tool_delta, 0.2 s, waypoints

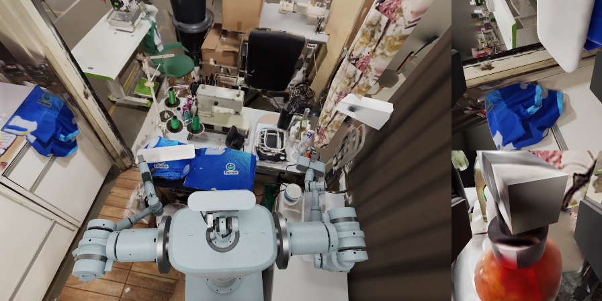R 537 1307 754, 34 35 87, 93 0 -36, 73. L -454 1236 640, -42 35 84, 1 92 -39, 88. Camera 1431, 1 86 51, 100 -1 0

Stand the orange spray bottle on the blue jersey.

R499500503500500500497 L500498501500500499501
